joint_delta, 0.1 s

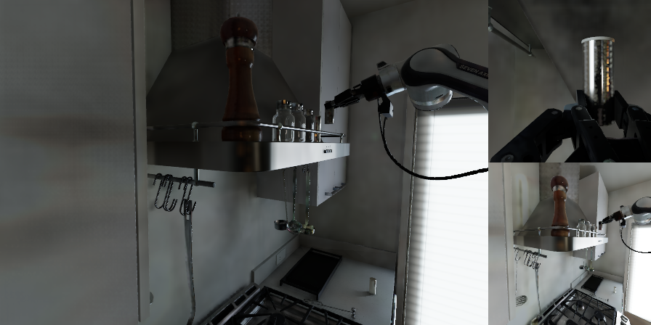R joints 31 -10 -30 -68 25 126 -29, 604 44 929, 85 41 -32, -43 90 0, 31. Camera 11 718 796, 87 -48 -8, -48 -88 0

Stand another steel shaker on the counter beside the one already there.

R494429514456465469504469
